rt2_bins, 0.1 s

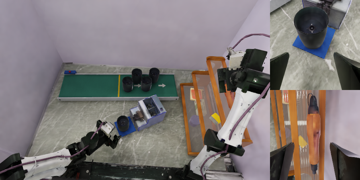R 342 -440 382, 61 -26 -75, 1 -94 34, 70. L 204 98 85, 75 -58 -32, -61 -79 0, 89. Camera -101 -22 985, 54 2 -84, 6 -100 2

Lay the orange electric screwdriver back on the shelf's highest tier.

0 128 128 128 128 128 128 53 128 128 128 128 128 128 0
